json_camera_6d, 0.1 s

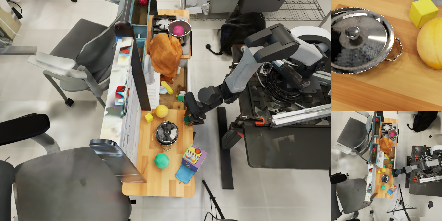R 108 45 996, -73 48 49, -28 -86 43, 50. Camera 1033, 0 -45 -89
{"arm": {"position": [0.108, 0.045, 0.996], "rotation": [-0.629, -0.177, -0.757, -0.276, -0.860, 0.430], "gripper": 0.050}}

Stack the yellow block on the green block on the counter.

{"arm": {"position": [0.090, 0.029, 0.953], "rotation": [-0.570, -0.214, -0.793, -0.275, -0.860, 0.430], "gripper": 0.050}}
